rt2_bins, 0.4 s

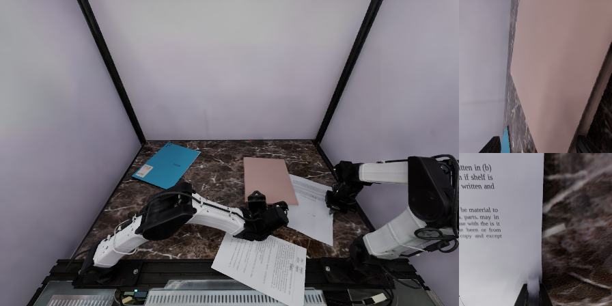R 214 -429 14, 0 0 -100, -41 -91 0, 8. L 255 -112 53, 93 -12 -35, -37 -15 -92, 61. Camera -165 3 675, 76 0 -65, 0 -100 -1

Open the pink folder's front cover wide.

0 128 128 135 121 131 127 255 128 128 128 128 128 128 95
